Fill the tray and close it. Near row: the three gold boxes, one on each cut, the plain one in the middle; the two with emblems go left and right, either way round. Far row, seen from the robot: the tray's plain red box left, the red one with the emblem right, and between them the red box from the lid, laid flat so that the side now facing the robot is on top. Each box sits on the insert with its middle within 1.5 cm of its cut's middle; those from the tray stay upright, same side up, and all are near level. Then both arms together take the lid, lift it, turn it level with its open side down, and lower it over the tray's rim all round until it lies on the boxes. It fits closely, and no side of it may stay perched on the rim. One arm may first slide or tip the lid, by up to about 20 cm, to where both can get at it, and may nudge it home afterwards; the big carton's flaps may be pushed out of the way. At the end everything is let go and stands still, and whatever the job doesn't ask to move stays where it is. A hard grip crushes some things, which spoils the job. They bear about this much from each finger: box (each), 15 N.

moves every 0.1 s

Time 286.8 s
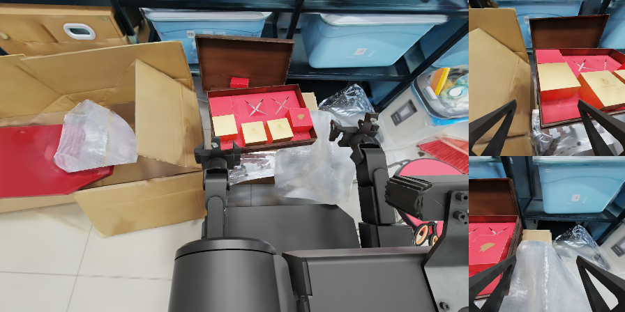C567 R602655351497535593600501503099e615654232 L488658329498538593600500502099e480651210

R488498504495499500500 L501490510495499500500
R474493510491497501500 L502481520489497501500
R465485515492496502500 L504463532494496500500
R459480517492495502500 L509461535494497499500
R461483514490495502500 L510474531489497499500
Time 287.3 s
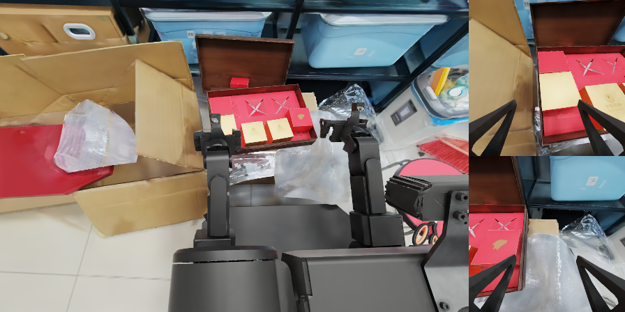C567 R591656353494556583600502506099e610655241 L487651338493557582600502508099e482654227

R467485513494496502500 L508479528493498500500
R467486513493496501492 L508486529492497500500
R464492510488496501492e492495537 L506499527485496500500
R468490512492496502495e497495534 L508498526490498498500
R467496513493495500500 L507495526492498499500
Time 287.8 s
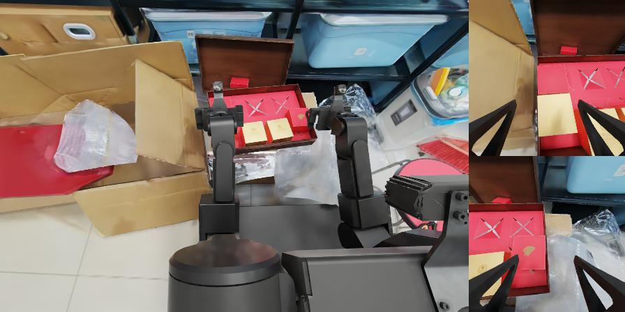C567 R576652357489569572599505510091e604653256 L488645350489570571599503513099e484653250

R469507510490497501500 L506504520488497500500
R464510510491496501500 L508502524489497500500
R474502510495497501500e500494522 L508498518494499499500
R489500505e513495515 L507505515494499499500
R498499503501497498500 L506509514492499500500
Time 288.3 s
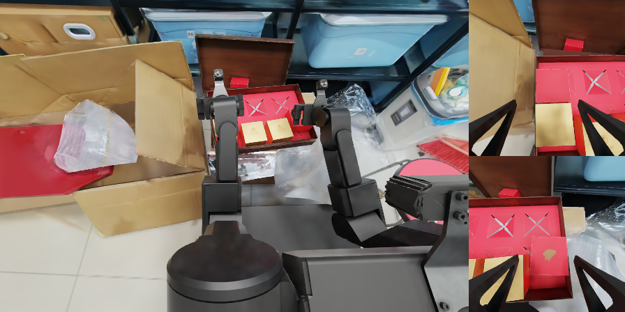C567 R565655359486576563599508512091e601652264 L488647358486579559599505516099e486650262

R504500502 L506507517493499500500e502492522
R501500502 L506503515496499499500
Re512497506 L505505510496500500500
Re515497507 L504505508496500500500
R503498503 L504503508496499500500
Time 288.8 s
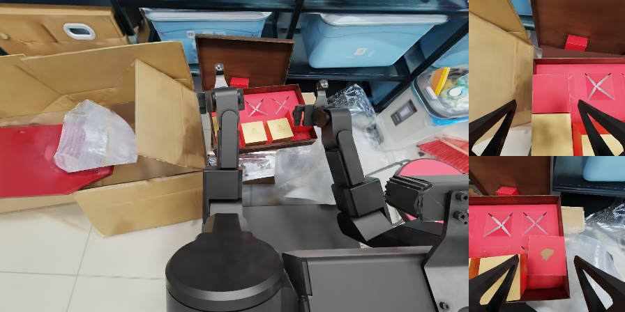C567 R566655359486577563599507513091e605651265 L488649363485583553598506518099e486647269

R500498502 L504502509496499500500
R498499501 L505502509497500500500
L506502507
Re508497505 L506501503
Re509498504 L506500502
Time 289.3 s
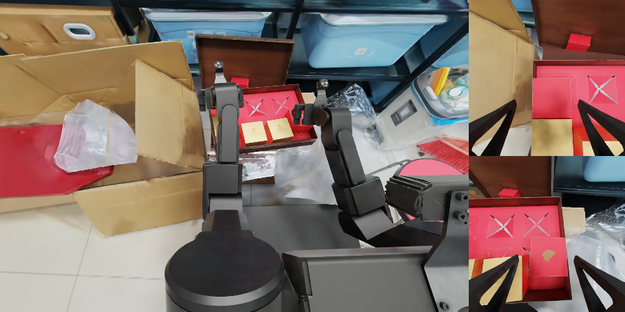C567 R565654360485576563599508513091e605651266 L488650365485585550598507518099e486646272

R503500500 L506499502
R502501500 L506499502
L506499502
L505499502
L502499501
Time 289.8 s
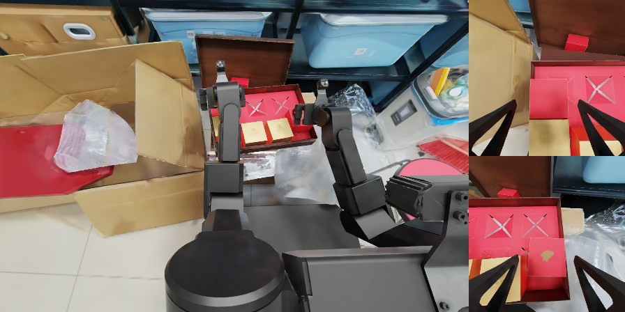C567 R566654360486576563599507513091e607650267 L489650366485585550598507518099e486646272

hold
hold
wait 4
R500509501 L500509502
R499516503 L500516503
R500516501 L501516500
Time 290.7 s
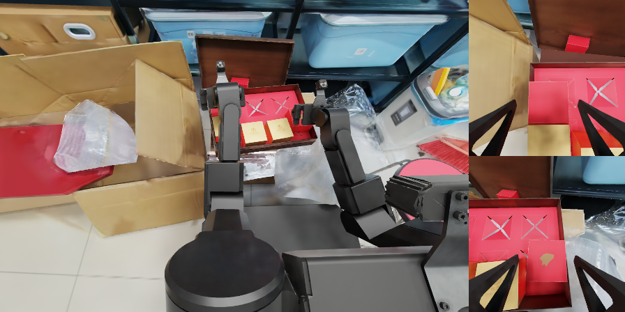C567 R566657361486575564599507513091e607650267 L489652368485585551598507518099e487646272

R499515500 L501517498
R499514500 L501516499
R498515499e505499500 L501518498
R499514498e505499500 L500518497
R501510499 L500515495
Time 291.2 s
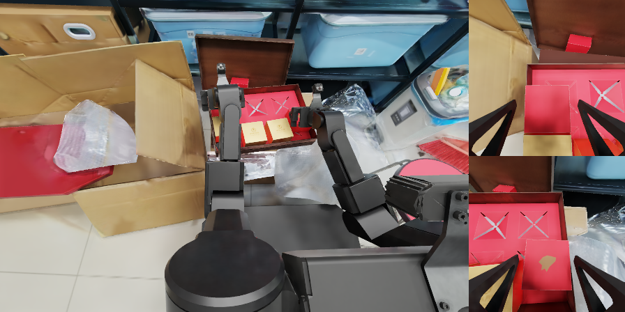C567 R565662362486576564599507513091e608650267 L489655369484584552598507518099e487646272

R500508499 L500514494
R499508499 L499515494
R498510499 L499517494497500499500e495502495
R498510498 L499517494497500499500e494502495
R498508497 L498513494
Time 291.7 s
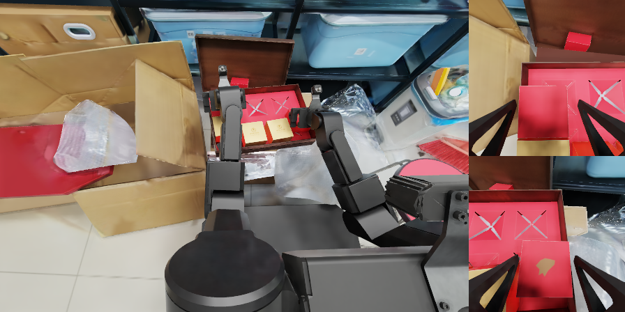C567 R565664363486575564599507513091e609650267 L490658370485585551598506517099e487646272

R498505496e502500500 L495510494
R498504496e502500500 L495509493
R499503497 L494509494
R500502499 L495509494
R500502498 L494507495
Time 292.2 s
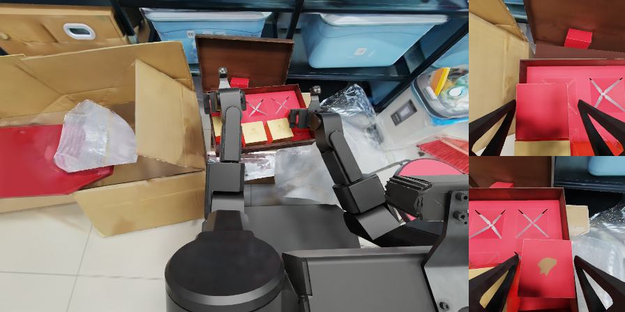C567 R565665362486576564599507513091e609650267 L491659369486585550598506517099e487646272

R500502498 L494504497
R500502498 L496502499
L498501499
hold
hold
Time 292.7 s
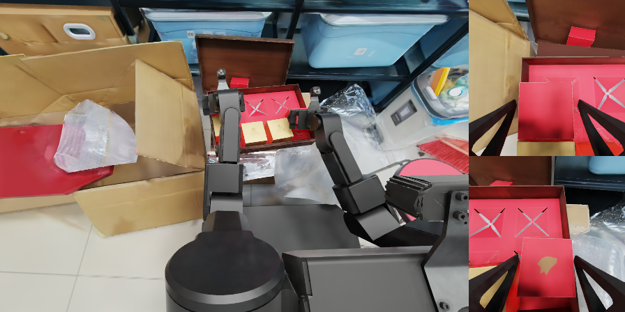C567 R565666362486576563599507513091e609650267 L489660368485585550598507517099e486647271

hold
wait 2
R499499500500500500495
R499499500500501500495 L500501500
R499499500500500500495 L499501500500499500495
R500499501500500500495 L500501500500499500495
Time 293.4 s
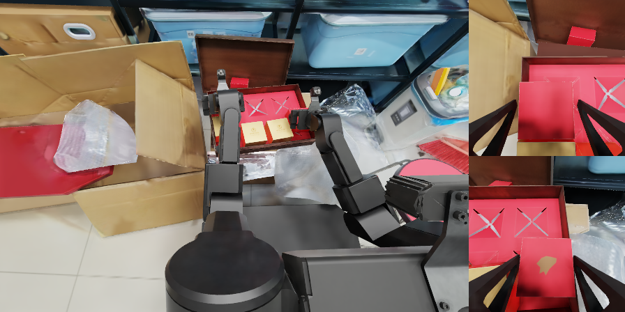C567 R565666362486576563599507513084e609650267 L489660368485585550598507518096e486647271

R500499501500500500495 L500501500500500500495
R500499501500500500495 L500501500500500500495
R501499501500500500495 L500501500500500500495
L500501500500500500495
L500501500500500500495
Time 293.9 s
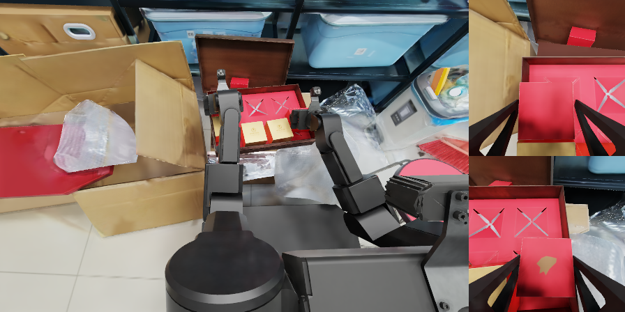C567 R565666362486576563599507513080e609650267 L489660368485585550598507518087e486647271

L500501500499500500495
R500500500500500500508 L500501500499500500495
L500499501500500500495
L500498501500500500495
L500498501500500500495
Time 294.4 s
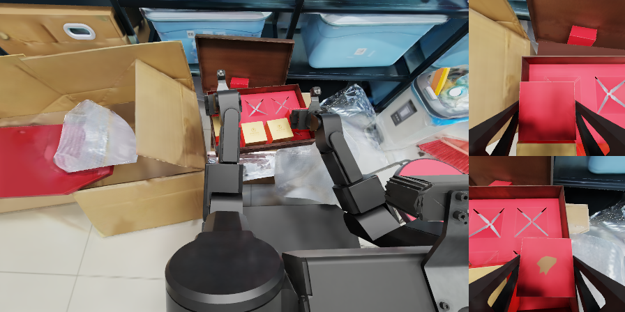C567 R565666362486576563599507513080e609650267 L489661368485585550598507518080e486647271

hold
hold
hold
L501499501500500500508
hold
hold
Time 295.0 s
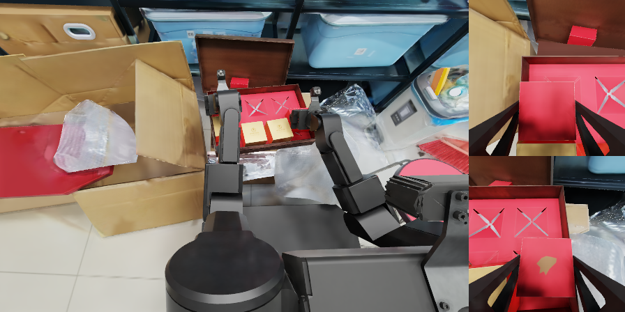C567 R565666362486576563599507513080e609650267 L489661368485586550598507518080e486647271

hold
R500493500 L501492500
R501487500 L501484501
R495482512 L509479506
R488476527502498500500 L517475512504500500500
R489479527503498500500 L517477513504501500500
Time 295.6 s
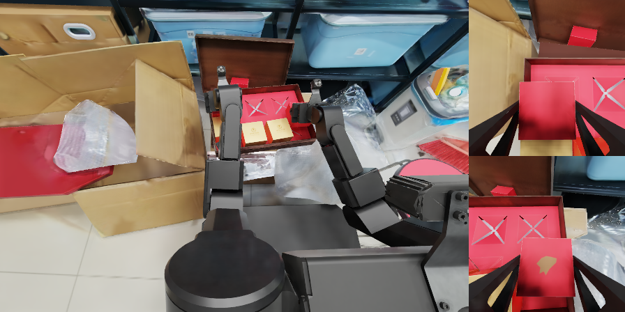C567 R564659367486576563599507513080e608648273 L490657369484587547598508519080e486645273

R484491526 L521492511503502499500
R482503524499498501500 L518506508
R480505526498497500500e492486529 L517512506
R487497520e498487524 L515508504
R491503515 L511504503
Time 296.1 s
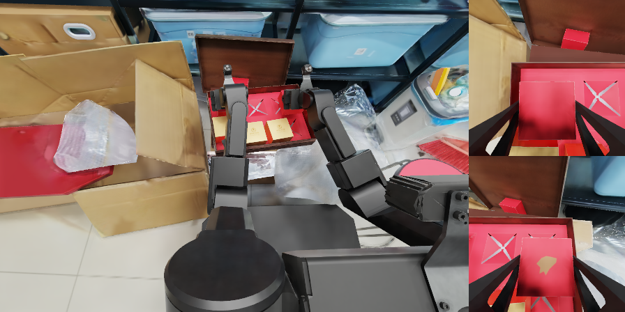C567 R557658378484575564598507517080e604643284 L494659371485586548598507518080e489645275

R492510511 L508502502e497499502
R491514510498499500500 L507502502e495499502
R488507510 L506502502
R490503510 L497501502
R491504507e501493511 L497501501
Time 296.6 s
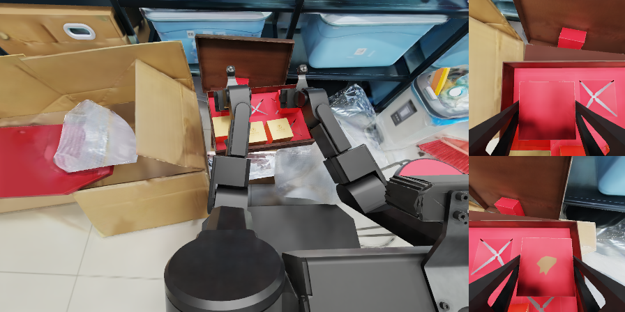C567 R555663382484576563598508516080e603641287 L497661372486586549598506518080e489645276

R492503505e503493510 L497500501
R497503504 L498500501
R503506503 L498500501
R502509501 L498500501e491498501
R502507500 Le491498501
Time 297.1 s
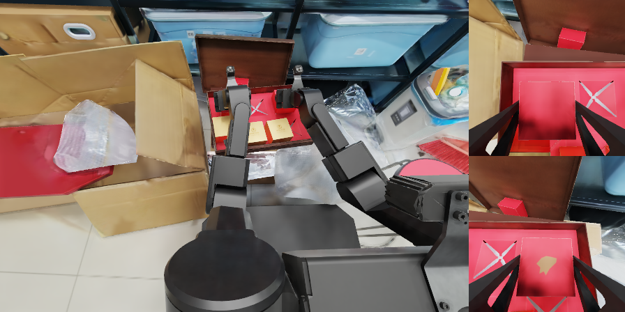C567 R552664383483576563598508517080e602640289 L497661372486586549598506518080e488645276

R501505499 L497499500
R501502500
R501502500e505498502 L502499500
R501502500 L501499501
R503501501 L501499501
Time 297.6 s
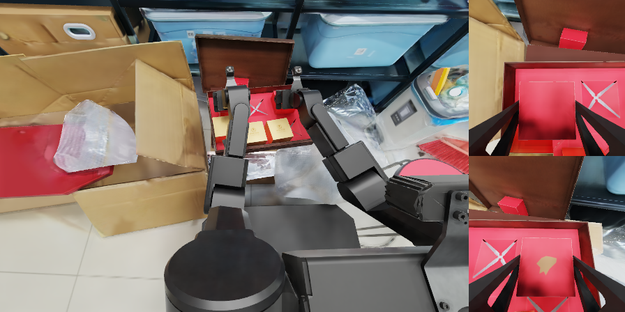C567 R552665382482576563598508518080e603639289 L496661372485586549598507518080e487644276

R503501501
R503501501
R503501501
hold
hold
